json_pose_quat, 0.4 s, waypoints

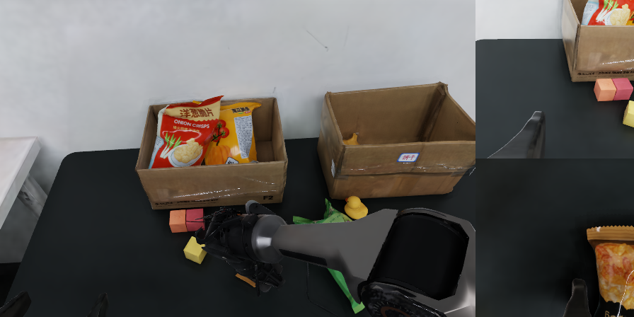R 305 28 17, 19 -19 -96, -66 -75 2, 58. L 174 282 222, 93 -8 -35, -7 -100 4, 100. Camera 21 44 656, 67 2 -74, -1 -100 -4
{"right": {"position": [0.305, 0.028, 0.017], "rotation": [0.056, 0.928, -0.348, 0.124], "gripper": 0.058}, "left": {"position": [0.174, 0.282, 0.222], "rotation": [0.038, 0.822, -0.016, 0.568], "gripper": 0.100}}

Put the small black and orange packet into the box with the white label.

{"right": {"position": [0.306, 0.027, 0.016], "rotation": [0.055, 0.927, -0.348, 0.124], "gripper": 0.053}}
